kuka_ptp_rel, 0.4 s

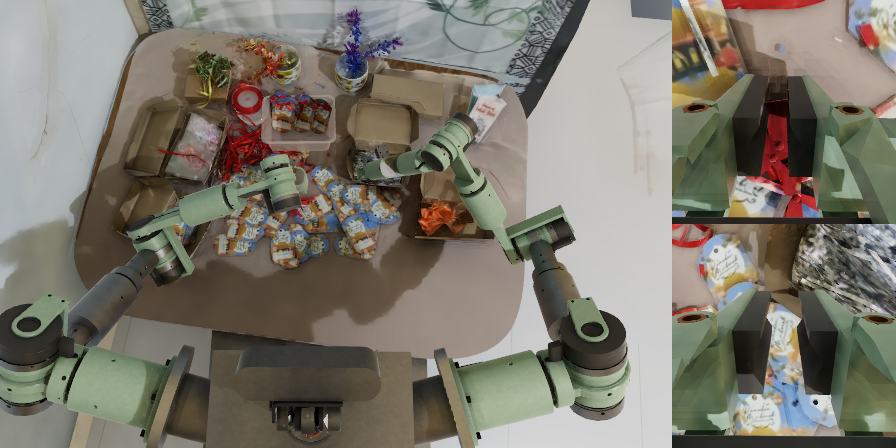R joints 144 -81 -107 -93 40 108 36, 493 -112 118, 30 30 -90, 26 -94 -23, 13. L joints 36 99 -39 -78 -30 100 -65, 490 75 28, 24 -3 -97, -13 -99 0, 9. Camera -34 -23 1330, 31 -1 -95, 1 -100 1

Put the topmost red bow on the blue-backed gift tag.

R: GRIP(15.1)
L: PTP_REL {A1 -0.52, A2 -0.37, A3 0.31, A4 -0.13, A5 -0.56, A6 0.29, A7 -0.41}
L: GRIP(0.0)
